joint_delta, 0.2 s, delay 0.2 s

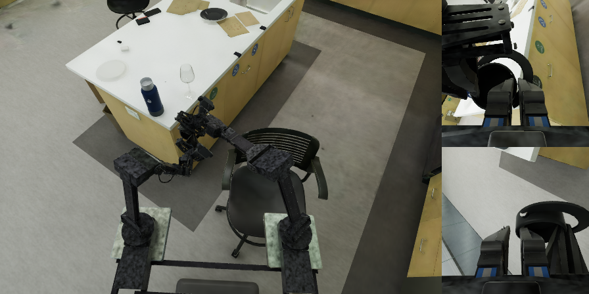R joints 43 32 -18 22 34 43, 439 176 232, 34 61 -71, -13 -72 -68, 13. L joints -34 19 48 -33 -62 62, 428 122 187, 98 -11 -17, -20 -63 -75, 5. Camera -177 -20 1112, 51 1 -86, 2 -100 0

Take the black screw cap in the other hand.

R499496501507501488499 L512500501501502497495
